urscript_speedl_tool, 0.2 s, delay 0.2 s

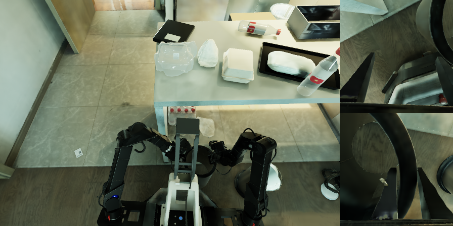R 258 1088 368, -7 92 37, 98 -1 21, 18. L 22 1014 356, 11 94 31, 89 4 -45, 65. Camera 1477, -1 84 54, 100 1 0

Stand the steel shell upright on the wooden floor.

speedl(in_tool([0.000, 0.003, -0.002, 0.00, 0.00, -0.04]), a=5) # right
rq_move(255) # right
speedl(in_tool([0.036, 0.040, 0.037, -0.03, -0.10, -0.10]), a=5) # left
rq_move(94) # left
